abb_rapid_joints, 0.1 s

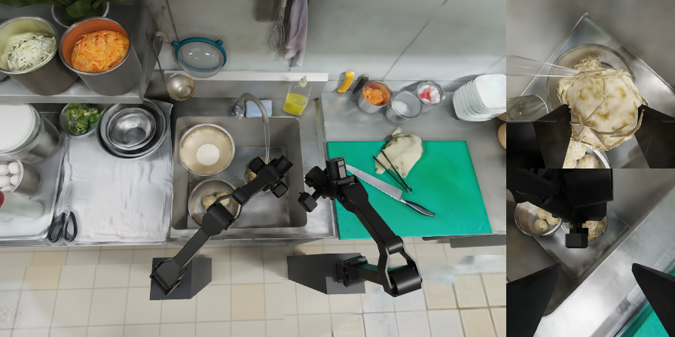R joints 14 85 51 -32 -14 -28, 309 -188 384, 32 33 -89, 71 -70 -1, 86. L joints -46 153 109 -29 -12 3, 401 -54 190, 34 -6 -94, -70 -68 -21, 52. Camera 57 77 1403, 30 -6 -95, -2 -100 5
T_ROB_R: MoveAbsJ [14.2,85.5,51.0,-31.6,-14.2,-27.9], vmax, fine, tool0;
T_ROB_R: g_MoveTo 85.7;
T_ROB_L: MoveAbsJ [-46.0,153.3,109.2,-29.2,-11.9,3.4], vmax, fine, tool0;
T_ROB_L: g_MoveTo 52.2;

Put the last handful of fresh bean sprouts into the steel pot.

T_ROB_R: g_MoveTo 86.0;
T_ROB_L: MoveAbsJ [-46.0,155.9,109.9,-27.4,-11.7,3.7], vmax, fine, tool0;
T_ROB_L: g_MoveTo 51.2;
